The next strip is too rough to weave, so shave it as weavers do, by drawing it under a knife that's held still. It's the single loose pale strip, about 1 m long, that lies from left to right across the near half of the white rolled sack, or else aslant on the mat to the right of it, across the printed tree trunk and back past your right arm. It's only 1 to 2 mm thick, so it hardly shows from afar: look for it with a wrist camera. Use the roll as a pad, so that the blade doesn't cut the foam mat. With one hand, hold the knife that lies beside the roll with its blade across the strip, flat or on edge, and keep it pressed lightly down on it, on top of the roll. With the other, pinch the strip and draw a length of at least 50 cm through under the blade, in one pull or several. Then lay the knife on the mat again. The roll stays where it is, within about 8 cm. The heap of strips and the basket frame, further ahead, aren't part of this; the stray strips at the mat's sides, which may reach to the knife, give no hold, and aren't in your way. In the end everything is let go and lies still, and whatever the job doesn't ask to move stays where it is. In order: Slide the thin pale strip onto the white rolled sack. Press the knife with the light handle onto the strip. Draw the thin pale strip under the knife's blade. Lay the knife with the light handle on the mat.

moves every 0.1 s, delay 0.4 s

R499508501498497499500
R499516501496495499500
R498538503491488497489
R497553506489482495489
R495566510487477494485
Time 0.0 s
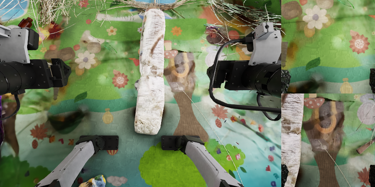C579 R564580286502587549600497500094 L434581286497587550600501503094

R494570513487474493490
R493571515487472493486
R494571515487471493490
R496568515488471492487
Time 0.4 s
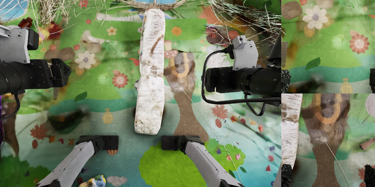C579 R563593285499593538599496511082 L434581286497587550600501503094

R497567513488472492491
R498557511490475493490
R499549509491479494494
R501534507494484495495
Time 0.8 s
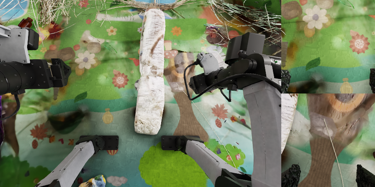C579 R560618287495598518593498537064 L434581286497587550600501503094

R500524504496488496500
R500514501497492497500
R500508498498494498500
R500506496497496498500
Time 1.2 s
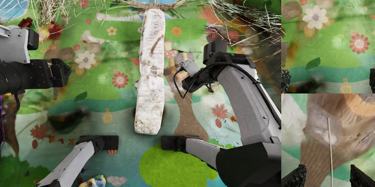C579 R559637291496600504582501557052 L434581286497587550600501503094

R500505494497497499500
R500505493496498499500
R499505493496498499500
R499504494496498499500
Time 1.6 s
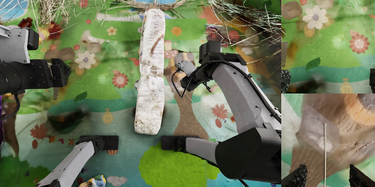C579 R559640293498600504578499562051 L434581286497587550600501503094

R499503495
R500502496
R500500496
R500500496
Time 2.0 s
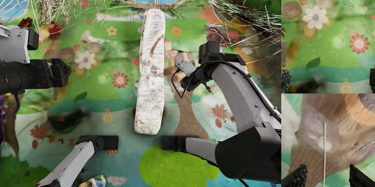C579 R559641293499600503577499564051 L434581286497587550600501503094

R500500496
R500500496
R500500497
R500500497
R500500497
R500500498
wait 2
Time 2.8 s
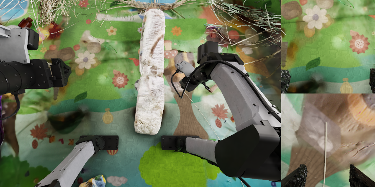C579 R559642292500600502576499565051 L434581286497587550600501503094

hold
hold
R500504500
R500508501
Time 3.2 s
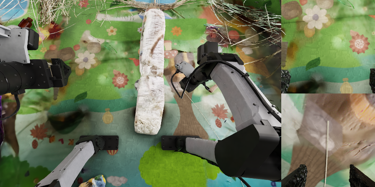C579 R559642292499600501576500565051 L434581286497587550600501503094

R500519501501501500500
R500528504
R500534509504502500500
R500535515506503500500
R500526519508503500500
R500518520509502500500
R500511520509502499500
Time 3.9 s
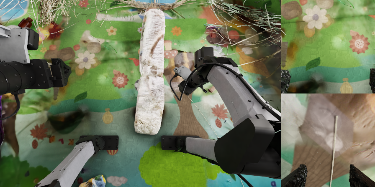C579 R559648288499600495576504564051 L434581286497587550600501503094

R500508517508502499500
R500507514506502500500
R500505513506502500500
R500504512505502500500
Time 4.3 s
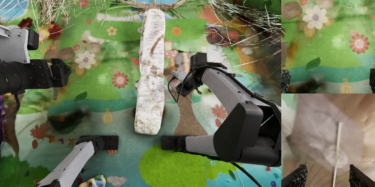C579 R559657288499600495577504564051 L434581286497587550600501503094

R500504512505502500500
R500504511505502500500
R500504511505502500500
R500504511505502500500
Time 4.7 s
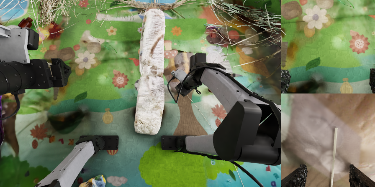C579 R559658289499600497576503564051 L434581286497587550600501503094

R500504511505502500500
R500504510505502500500
R500504511505502500500
R500504511505502500500
R500504511505502500500
R500504511505502500500
R500504511505502500500
R500504511505502500500
R500504511505502500460
R500504511505502500460
R499504509504502500470
R498503505502502501489
R498503504502502501500
R498503504
R498503503
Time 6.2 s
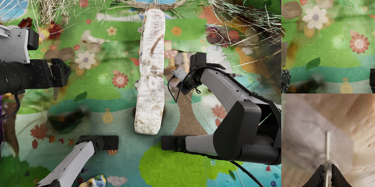C579 R560658291501600499577500564007 L434581286497587550600501503094

R498503503
R495494501
R493485499501499501500
R486464496502497501500
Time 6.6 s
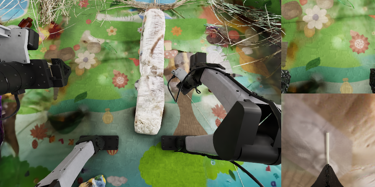C579 R560658291501600500577500564000 L434581286497587550600501503094

R479443491502495502500
R464436484503494502500 L498504500499498499500
R453439479504494502500 L495508499498496499500
R442460467501494501500 L489519498495490497493
R440477461498496501500 L483528497492485495493
R441486461498499501500 L476536497490479494489
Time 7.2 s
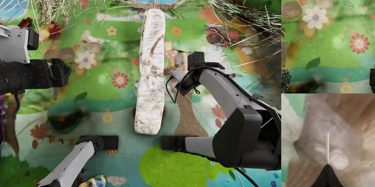C579 R555652289501600499574500567000 L434581286497587550600501503094

R444491460499501501500 L473540498489475494492
R443490462500502501500 L471544498488473493489
R442489465501502502500 L470544498489472493493
R440489475501502502500 L470544497489472494489
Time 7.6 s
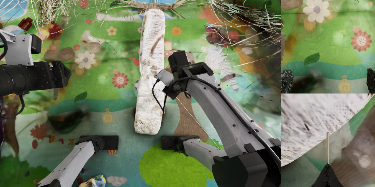C579 R535642282501600502565498576000 L431587284497590544599498512086

R438490485501502502500 L470544497488472494492
R438491502501504503500 L471544496488472494489
R441493511501505503500 L471545496488472494493
R447493521501506503500 L474542494488474494491
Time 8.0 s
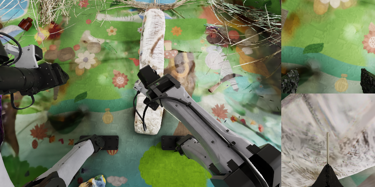C579 R514642270502600500558499581000 L423601283494596529593495537072

R449493526500505502500 L477538494489476495495
R451494529500504502500 L481531494491480496494
R453496528499503501500 L485526493492483496500
R460503524 L490519493493487497500
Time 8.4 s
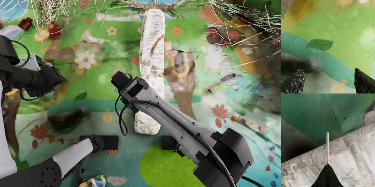C579 R495643271502600501557498582000 L414615282495599514579495561059

R464509521 L493515493494490498500
R473517514 L497510494495493499500
R478521511 L498507493496495499500
R483520507 L499506493496497499500
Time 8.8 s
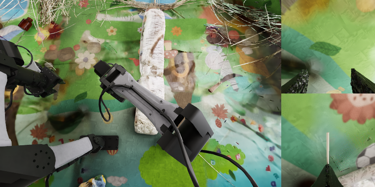C579 R479645283500600503559498580000 L409625282498600505566498575052

R482516508 L499506492495498499500
R482509509502501504500 L500506492495498499500
R481503510503501506500 L500506492495498499500
R482498509503501506500 L500505493496498499500
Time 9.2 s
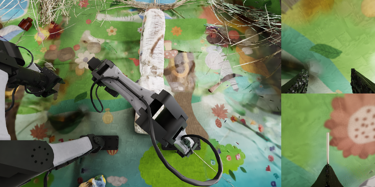C579 R472653288503600500560498580000 L407626283498600504562498579052

R484498508503501505500 L500503494497499499500
R485498507503501505500 L501502495
R486498506502500505500 L502501497
R487498506502500504500 L503501497
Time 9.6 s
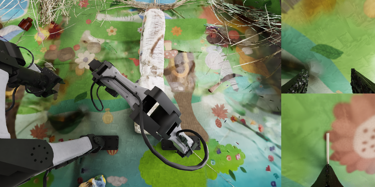C579 R471658288505600499560498580000 L407627282498600503561499579052

R487498506502500504500 L503500497
R488498505502500504500 L503500497
R492498503501500503500 L502500498
R496498501 L502500498
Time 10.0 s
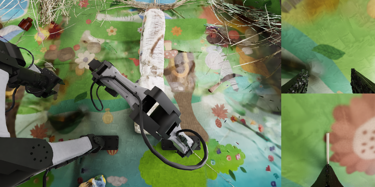C579 R471658289504600499560498580000 L406628282498600502560500580052

R498498501 L502500499
hold
hold
hold
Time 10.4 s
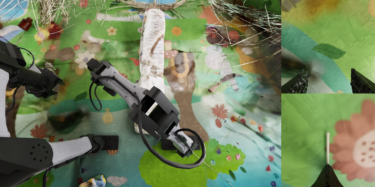C579 R468658290501600501560499580000 L407628282498600501560500580052

hold
hold
R500499500500500500515
R500499500500500500515
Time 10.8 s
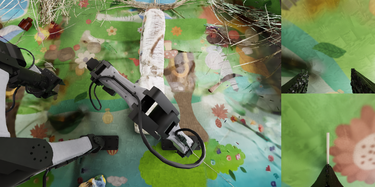C579 R467658290500600501560499580000 L407628281498600500560501580052

R500499500500500500511
R501500500
hold
hold
R501500500500500500516
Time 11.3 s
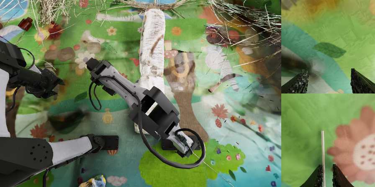C579 R467658290500600501560499580014 L407628281498600500560501580052

R501500500500500500516
R501500500500500500508
hold
hold
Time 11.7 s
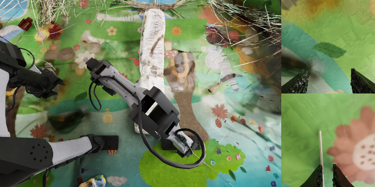C579 R467658290500600501560499580018 L407628281498600500560501580052

hold
R501493500500503500500
R501486500500505500500
R501469500500510500500
R501453499500514500500
R508440498499519499505
R517435495498522498505
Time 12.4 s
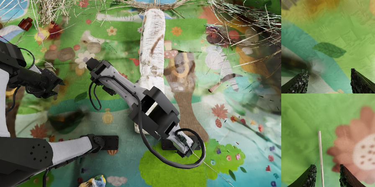C579 R467658291500600501561499579030 L407628281498600500560501580052

R543442494498527497507
R565448494498531498500
R585461497498533498505
R591474501499532498500
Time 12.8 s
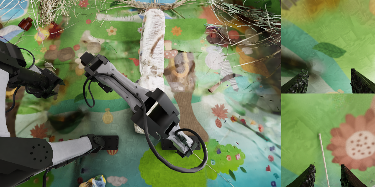C579 R465648292498600503570499571033 L407628281498600500560501580052

R588487502499530499505
R581494504501528500500
R576495506503527501505
R575493508504527502500
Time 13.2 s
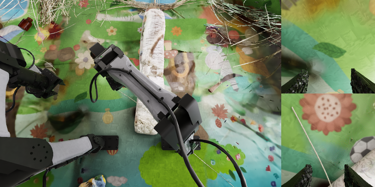C579 R483636291500600501588499548040 L407628281498600500560501580052

R575492508505526502505 L508501500
R576492507505526501500 L516503500
R576494506504525501505 L536507500
R576495505504524500500 L552507503
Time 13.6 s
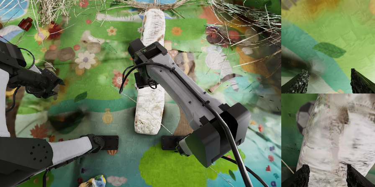C579 R512636290503600497598498518046 L407628281498600500560501580052

R576496504503523500505 L563505506505499503500
R576496503503522500500 L565503509508497504500
R576496502503521499505 L566505510508495503500
R576496502503521499500 L566507511508493503500
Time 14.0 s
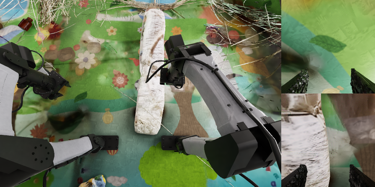C579 R538636292501600498599498486051 L414632279501600495561504579052

R575497503502520499505 L567508512508492502500
R576498507502520499500 L568509512508492501500
R575500509501520499500 L567508512509491500500
R573501506500520499500 L565509512508491500500
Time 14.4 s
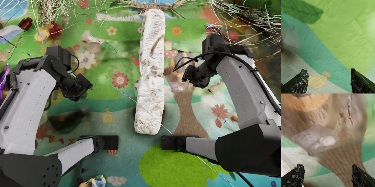C579 R564636292501600498590499456057 L438636278499600493565506576052

R563500504500517499505 L556509510506491499500
R553499501499515500505 L548510510504492499500
R536498498498510501500 L534506511505492499500
R523498496497507501500 L526501514506494498500
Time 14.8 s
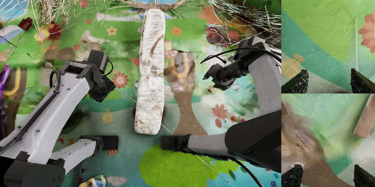C579 R590636293501600500574499433061 L461639277497600496565505576052

R508499492496504502500 L517496515507495497500
R501499491495503502500 L511494515506496497500
R498499491496502502500 L508494513505498498500
R499499492496502502500 L508494512505499498500
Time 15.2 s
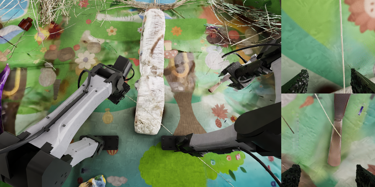C579 R609637295503600503563500422065 L475644276496600495562507578052

R499499492496501502500 L507495511505500498500
R499499492496501502500 L507495510505500498500
R499499493497501501500 L506495509504500498500
R500500494 L504496507503500499500
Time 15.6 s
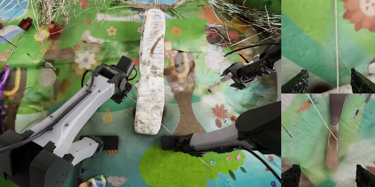C579 R610637295503600503561500421065 L477644277496600496560505580052

R500500496 L502498504
R500500498
hold
hold
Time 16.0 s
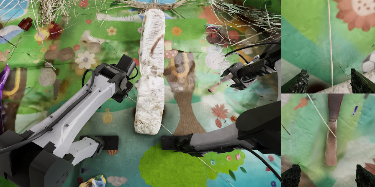C579 R610636294502600501561500420065 L478643279498600499559502580052

hold
R501501500500495500500
R501501500500490500500 L499501500
R501503500500479500500 L499502500
R501505500500470500500 L499504500
R501507500500462500500 L499506500
R501509500500457500500 L499508500
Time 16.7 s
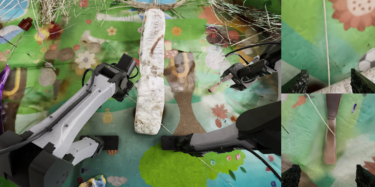C579 R610636293501600500561499421065 L479643279498600500559501580052

R501511500500454500500 L499511499499499500500
R501513500500453500500 L498514497
R501515500500453500500 L498516496
R502515502501453499500 L497518495497498501500
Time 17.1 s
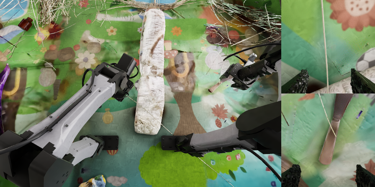C579 R610636293501600500579500439065 L479643280499600501559500580052

R503516503501452499500 L497519495498498501500
R504515504502452499500 L497520495498498501500
R504516505502452499500 L497520496498498501500
R504516504502452499500 L498521497498498501500
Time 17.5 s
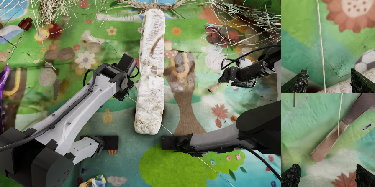C579 R609638293499600500597500476065 L479645281499600502559499581052

R504517504502452499500 L497521496
R505517504502452499500 L497520496498498501500
R505517503502452499500 L497518495
R504516503502452499500 L497516496
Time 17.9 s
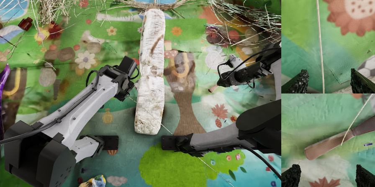C579 R609640293499600500598501519065 L480649281499600502558499582052

R503516503502452499500 L496514495
R503516503501452499500 L496512494
R503516503501452499500 L496512494
R503516502501452499500 L495512493
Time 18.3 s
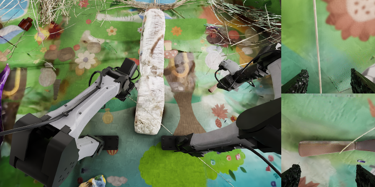C579 R609643294498600500581501559065 L480653282499600502557499582052

R502516502501452499500 L495512493497499501500
R502513502501465499500 L495511492497499501500
R502511502501477499500 L495510493497499501500
R501509501501487499500 L495509492497499501500
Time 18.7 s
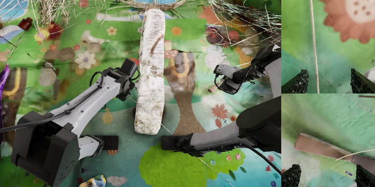C579 R609646294498600500548501588065 L480654282500600503556498583052

R501508500500492499500 L495508492497499502500
R501508500500494499500 L495508492497499502500
R501506501500497499500 L495508492497499502500
R501505501 L495507493
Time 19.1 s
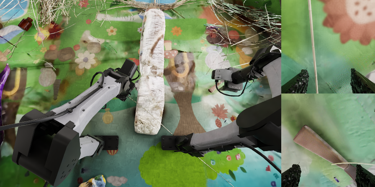C579 R609647294498600501520500598065 L480655282500600503556498583052

R500503500 L496504496
L498501499
hold
hold
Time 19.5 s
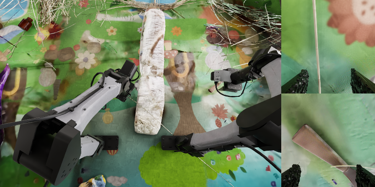C579 R609649294498600501515500599065 L480657281499600501556500583052

hold
R499500500500508500500
R499500500500516500500 L499501499
R499500500500536500500 L499502499
R500500500500552500500 L498503498
R500501500501565500500 L499503499
R500501500501573500500 L499503499
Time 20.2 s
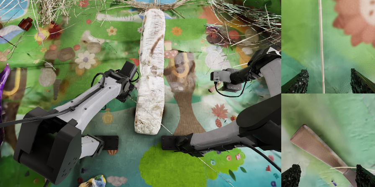C579 R609649294498600501516500599065 L479658280498600500556501583052

R499501501501577500500
R500500502501580500500
R500499502501581500500
R500500502501581500500
